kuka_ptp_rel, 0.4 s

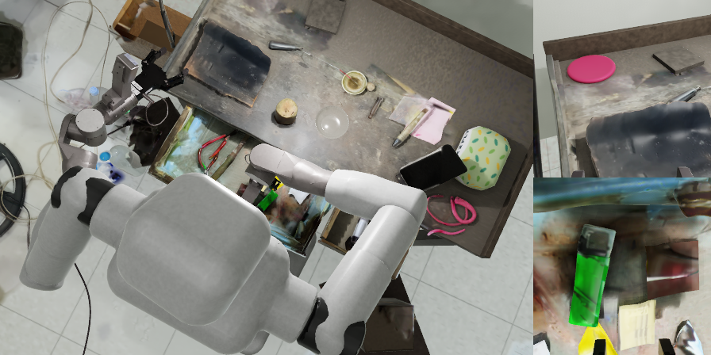R joints 65 12 -116 -94 -25 6 65, 234 10 -48, -1 -1 -100, 8 100 -1, 40. L joints 44 14 -28 -123 -18 10 -31, 363 338 163, 92 -25 -29, -27 -96 -2, 70. Camera 67 -79 1259, 14 7 -99, 47 -88 0

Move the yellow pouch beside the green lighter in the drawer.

R: PTP_REL {A1 3.64, A2 0.09, A3 -2.94, A4 5.96, A5 3.72, A6 -6.09, A7 -1.78}
R: GRIP(54.9)
